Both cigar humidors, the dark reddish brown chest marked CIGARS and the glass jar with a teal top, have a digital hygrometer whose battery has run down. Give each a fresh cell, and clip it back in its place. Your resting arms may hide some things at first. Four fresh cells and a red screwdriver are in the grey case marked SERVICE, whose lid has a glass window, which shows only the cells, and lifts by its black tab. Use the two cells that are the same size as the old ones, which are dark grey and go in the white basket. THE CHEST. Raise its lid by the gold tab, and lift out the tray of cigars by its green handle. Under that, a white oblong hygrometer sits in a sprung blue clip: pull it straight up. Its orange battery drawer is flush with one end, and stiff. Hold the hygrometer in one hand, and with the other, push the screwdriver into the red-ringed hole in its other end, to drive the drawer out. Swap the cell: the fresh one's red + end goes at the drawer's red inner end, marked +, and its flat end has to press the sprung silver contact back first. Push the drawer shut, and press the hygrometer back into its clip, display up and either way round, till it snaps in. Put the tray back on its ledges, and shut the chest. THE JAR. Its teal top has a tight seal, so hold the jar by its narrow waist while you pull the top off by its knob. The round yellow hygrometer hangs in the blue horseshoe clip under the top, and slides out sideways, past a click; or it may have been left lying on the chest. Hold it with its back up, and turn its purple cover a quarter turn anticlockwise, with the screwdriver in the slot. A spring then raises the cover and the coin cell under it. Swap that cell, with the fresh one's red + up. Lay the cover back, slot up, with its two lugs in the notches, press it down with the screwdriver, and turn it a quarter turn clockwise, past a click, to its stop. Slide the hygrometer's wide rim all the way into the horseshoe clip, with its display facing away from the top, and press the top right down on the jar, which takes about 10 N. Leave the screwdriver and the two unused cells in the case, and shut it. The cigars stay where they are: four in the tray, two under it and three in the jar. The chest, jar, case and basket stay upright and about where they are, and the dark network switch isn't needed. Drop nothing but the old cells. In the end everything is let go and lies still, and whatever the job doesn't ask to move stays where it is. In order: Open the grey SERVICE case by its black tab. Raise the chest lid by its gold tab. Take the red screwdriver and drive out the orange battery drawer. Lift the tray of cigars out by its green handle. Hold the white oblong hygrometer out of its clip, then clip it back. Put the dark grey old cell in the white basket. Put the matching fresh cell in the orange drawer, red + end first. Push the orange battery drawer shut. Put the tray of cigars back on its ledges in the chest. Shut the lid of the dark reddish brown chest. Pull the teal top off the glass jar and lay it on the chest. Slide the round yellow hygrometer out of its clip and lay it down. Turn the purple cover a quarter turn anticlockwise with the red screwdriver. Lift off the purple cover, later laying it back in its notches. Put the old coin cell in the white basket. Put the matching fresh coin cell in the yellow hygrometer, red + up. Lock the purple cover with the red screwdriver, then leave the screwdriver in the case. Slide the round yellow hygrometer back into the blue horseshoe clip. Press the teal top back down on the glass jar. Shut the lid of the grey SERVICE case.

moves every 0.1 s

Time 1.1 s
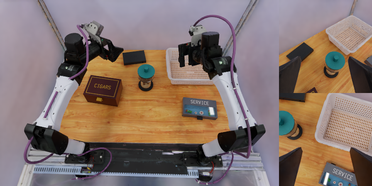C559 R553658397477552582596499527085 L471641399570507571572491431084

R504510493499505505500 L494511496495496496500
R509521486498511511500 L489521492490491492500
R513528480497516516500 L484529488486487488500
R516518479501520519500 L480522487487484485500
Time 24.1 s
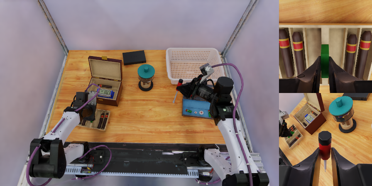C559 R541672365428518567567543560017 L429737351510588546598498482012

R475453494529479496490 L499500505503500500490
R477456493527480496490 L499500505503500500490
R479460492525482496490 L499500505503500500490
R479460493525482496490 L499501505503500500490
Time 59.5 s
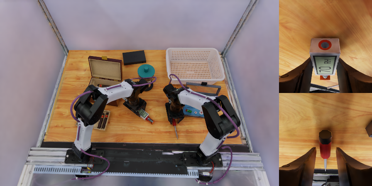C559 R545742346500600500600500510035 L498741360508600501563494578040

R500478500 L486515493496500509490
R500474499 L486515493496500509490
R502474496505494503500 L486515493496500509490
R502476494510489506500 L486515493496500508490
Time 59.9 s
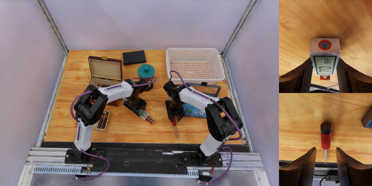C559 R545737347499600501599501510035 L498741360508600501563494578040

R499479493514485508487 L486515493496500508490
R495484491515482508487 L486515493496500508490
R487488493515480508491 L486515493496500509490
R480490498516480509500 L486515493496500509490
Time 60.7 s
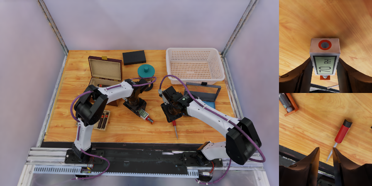C559 R536725344480595524589508544023 L498741360508600501563494578040

R457499511519482512500 L486515493496500509490
R455501514520482512500 L486515493496500508490
R455505516520483512500 L486515493496500508490
R458507517519485512500 L486515493496500508490
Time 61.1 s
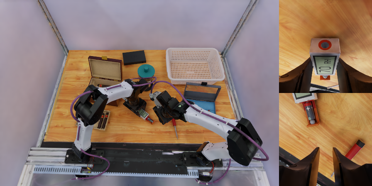C559 R523726344465588533577508563023 L498741360508600501563494578040

R463508517516487511500 L486515493496500508490
R468509516514489509500 L486515493496500509490
R473508514512491508500 L486515493496500509490
R477508511511492507500 L486515493496500508490
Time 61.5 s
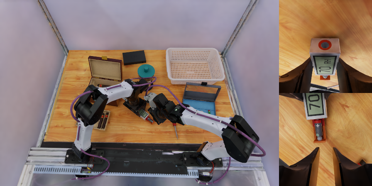C559 R516729347457582538570505571023 L498741360508600501563494578040

R481507510509494506500 L486515493496500508490
R483507508508494506500 L486515493496500508490
R484506507507495505500 L486515493496500508490
R485507506507495505500 L486515493496500508490
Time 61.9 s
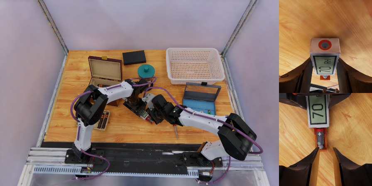C559 R513730349453579539568503574023 L498741360508600501563494578040

R485507505507495505500 L486515493496500508490
R488506504506496505500 L486515493496500509490
R490504503505497504500 L486515493496500509490
R492501503504497504500 L486515493496500508490
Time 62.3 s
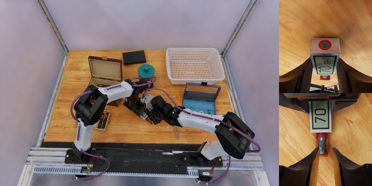C559 R511732350450577541565502576023 L498741360508600501563494578040

R493501502503498503500 L486515493496500508490
R494502502502498503500 L486515493496500509490
R495503502502499503500 L486515493496500508490
R495503501502499503500 L486515493496500508490
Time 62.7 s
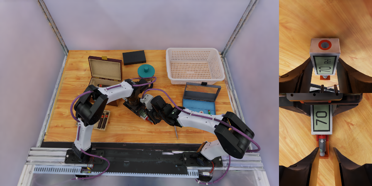C559 R510732350449576541564502576023 L498741360508600501563494578040

R497501501 L486515493496500508490
R497499501 L486515493496500509490
R497497502 L486515493496500509490
L486515493496500508490
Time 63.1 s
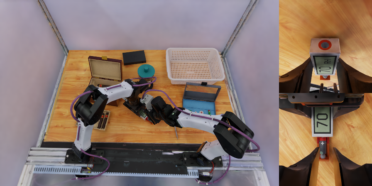C559 R509732350448574542564502577023 L498741360508600501563494578040

L486515493496500508490
L486515493496500508490
L486515493496500508490
R497500499 L486515493496500508490
R492498498 L486515493496500508490
R493503498 L486515493496500508490
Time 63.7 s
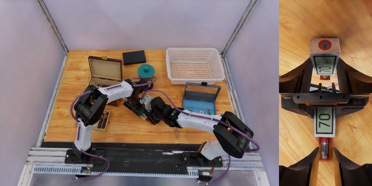C559 R508733349447574541563502578023 L498741360508600501563494578040

R496507500 L486515493496500508490
R498507503 L486515493496500509490
R499506504 L486515493496500508490
R500508503 L486515493496500508490
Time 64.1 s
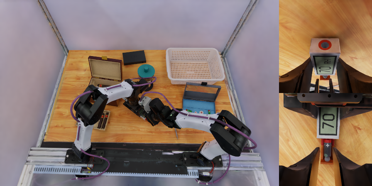C559 R507734349447575540562502579023 L498741360508600501563494578040

R500509503 L486515493496500508490
R499509504 L486515493496500509490
R499508504 L486515493496500508490
R499505504 L486515494496500508490
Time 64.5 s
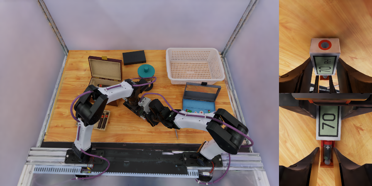C559 R507737349447575540562502579023 L498741360508600501563494578040

R500502503 L486515493496500508490
R501501503 L486515493496500508490
R501501502 L486515493496500509490
R502501502 L486515493496500508490
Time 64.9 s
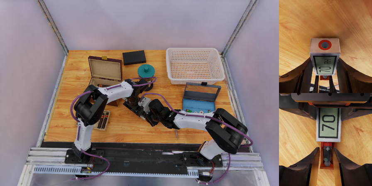C559 R506738349446574540562502579023 L498741360508600501563494578040

R502501502 L486515493496500508490
R502501501 L486515493496500508490
R502501501 L486515493496500508490
R502501502 L486515493496500508490
R502501501 L486515493496500508490
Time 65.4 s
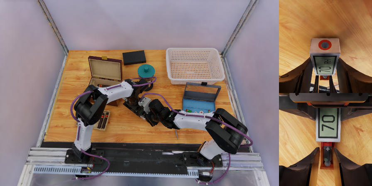C559 R506738349447574541563503578023 L498741360508600501563494578040

R502501501 L486515493496500509490
L486515493496500508490
L486515493496500508490
L486515493496500508490
L486515493496500509490
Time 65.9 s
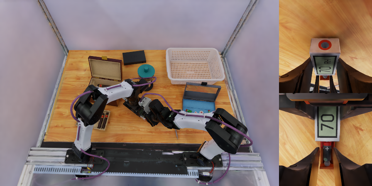C559 R507738350447574541563502577023 L498741360508600501563494578040

R500500500500500499477 L486515493496500509490
R500500500500500499477 L486515493496500508490
R499500500500500500486 L486515493496500508490
R499500500500499500488 L486515493496500508490
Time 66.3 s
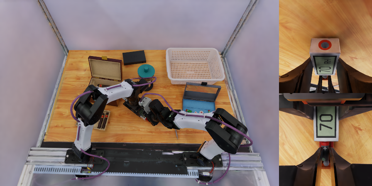C559 R507738350448574542564502577013 L498741360508600501563494578040

R499500500500499500488 L486515493496500508490
R499500500500499500488 L486515493496500508490
R501491498 L486515493496500508490
R504482496 L486515493496500509490
R506474494 L486515493496500508490
R508466492 L486515493496500508490
R519471502499504499490 L486515493496500509490
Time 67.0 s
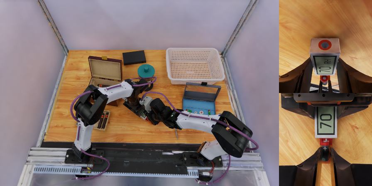C559 R508733349447573542564502577013 L498741360508600501563494578040

R530481513498509498490 L486515493496500509490
R536487524498513499490 L486515493496500509490
R528489521499510500490 L486515493496500509490
R524483523500510501490 L486515494496500508490
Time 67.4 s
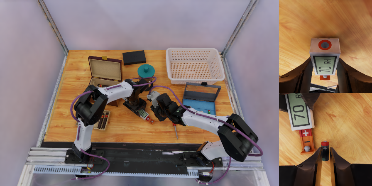C559 R519732355455577546573502568013 L498741360508600501563494578040

R522478525501510502490 L486515493496500509490
R526475532501513502490 L486515493496500509490
R520476527502510502490 L486515493496500509490
R516474527502510502490 L486515494496500508490
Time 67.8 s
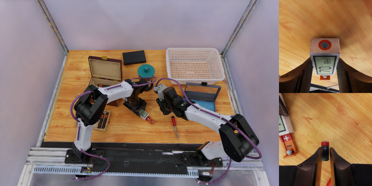C559 R526729362462577551581502558013 L498741360508600501563494578040

R515472528501510501490 L486515494496500508490
R519469535501514501490 L486515493496500508490
R516475529500511501490 L486515493496500509490
R518475532498515500490 L486515493496500509490
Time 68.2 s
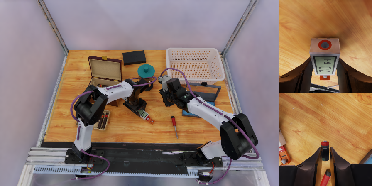C559 R530721372466575557587502549013 L498741360508600501563494578040

R521471538497519499490 L486515493496500508490
R524461551498525499490 L486515493496500509490
R525455557499528499490 L486515493496500509490
R524457555498527498490 L486515494496500509490
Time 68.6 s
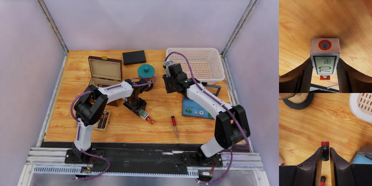C559 R535710389479575562596503529013 L498741360508600501563494578040

R523462553496525498490 L486515494496500508490
R523473547496520497490 L486515493496500508490
R523482541495515497490 L486515493496500508490
R523489534495511497490 L486515493496500508490
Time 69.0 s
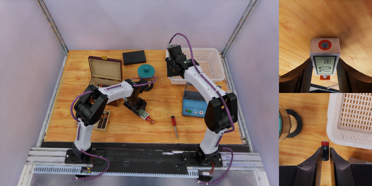C559 R539702407490576564599503512013 L498741360508600501563494578040

R524499532496507498490 L486515493496500508490
R525507532498504499490 L486515493496500508490
R524511529498502499490 L486515493496500508490
R522518525 L486515493496500508490
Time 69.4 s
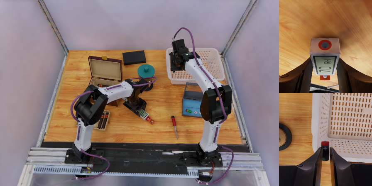C559 R546705416495579562600502505013 L498741360508600501563494578040

R518522523 L486515493496500508490
R517524519502498500490 L486515493496500508490
R512517516504498500490 L486515493496500508490
R511520512503497500490 L486515493496500508490
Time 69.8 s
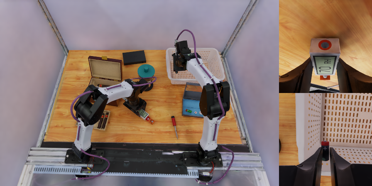C559 R552714421497580560600501504013 L498741360508600501563494578040

R509518510503497500490 L486515493496500508490
R509516509503497501490 L486515493496500508490
R509515509503498501490 L486515493496500508490
R508512508 L486515493496500508490
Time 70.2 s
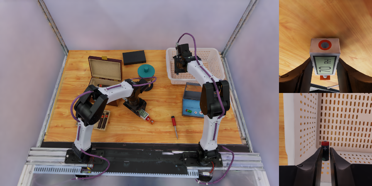C559 R554720423496579561600501505013 L498741360508600501563494578040

R506509507 L486515493496500508490
R505508506 L486515493496500508490
R505507505 L486515493496500508490
R505508505 L486515493496500508490
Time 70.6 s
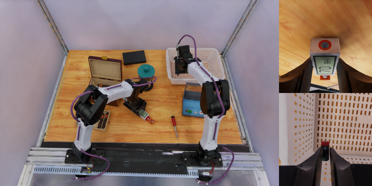C559 R555723424496579562600502505013 L498741360508600501563494578040

R506509504 L486515493496500508490
R505507504 L486515493496500508490
R504504503 L486515493496500508490
R503501503 L486515493496500508490
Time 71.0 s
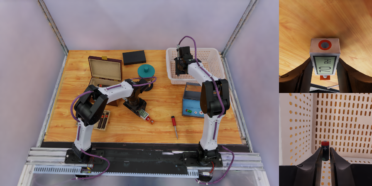C559 R556725424496578562600502505013 L498741360508600501563494578040

R502499502 L486515493496500508490
R502499502 L486515493496500508490
R502500501 L486515493496500508490
R502500501 L486515493496500508490
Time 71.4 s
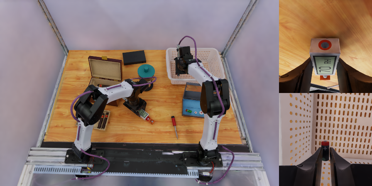C559 R557725425495578562600502506013 L498741360508600501563494578040

L486515493496500508490
L486515493496500508490
L486515493496500508490
L486515493496500508490
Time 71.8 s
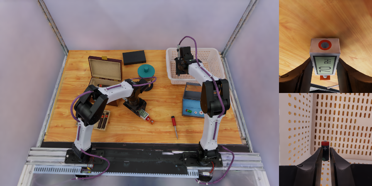C559 R557725425495578562600502507013 L498741360508600501563494578040

L486515493496500508490
L486515493496500508490
R500499500500500500528 L486515493496500508490
R500499500500500500528 L486515493496500508490
R500499500500500500525 L486515493496500508490
L486515493496500508490
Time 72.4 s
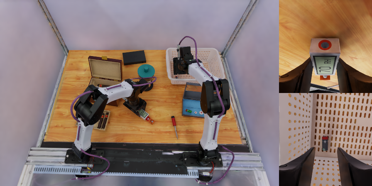C559 R557725425495578562600502507040 L498741360508600501563494578040

L486515493496500508490
L486515493496500508490
L486515493496500508490
R498480489500493500500 L486515493496500508490
R495461479500485500500 L486515493496500508490
R495448466501478500485 L486515493496500508490
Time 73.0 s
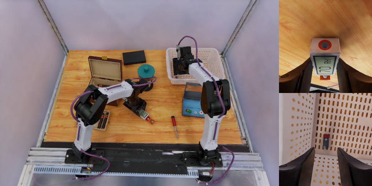C559 R556724424492579561599502511040 L498741360508600501563494578040

R496437457502474501485 L486515493496500508490
R498445451502473501489 L486515493496500508490
R499460449501472501500 L486515493496500508490
R498482456498478500500 L486515493496500508490
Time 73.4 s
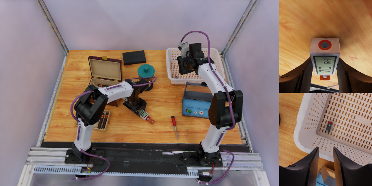C559 R556705412476575562593501535025 L498741360508600501563494578040

R499495454496477500500 L486515493496500508490
R500498453497476500500 L486515493496500508490
R501497458498480501500 L486515493496500508490
R502495456500479502500 L486515493496500508490
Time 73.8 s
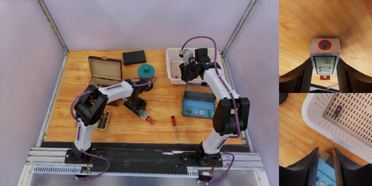C559 R558707401466577554586503550025 L498741360508600501563494578040

R502496456501477502500 L486515493496500508490
R501501459500479502500 L486515493496500508490
R502507456500478502500 L486515493496500508490
R501510456500476502500 L486515493496500508490
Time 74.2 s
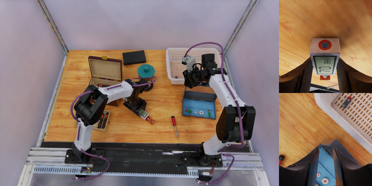C559 R561707390456576548575502566025 L498741360508600501563494578040

R500511459500478503500 L486515493496500508490
R501512459500477503500 L486515493496500508490
R501515459500476503500 L486515493496500508490
R500514462500478503500 L486515493496500508490
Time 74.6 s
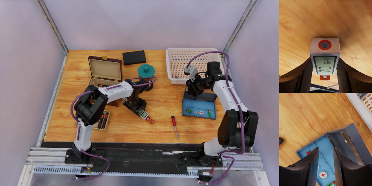C559 R563712381449576540564502577025 L498741360508600501563494578040

R500519462500478503500 L486515493496500508490
R499521464500479504500 L486515493496500508490
R499522466500480504500 L486515493496500508490
R498521471499484504500 L486515493496500508490
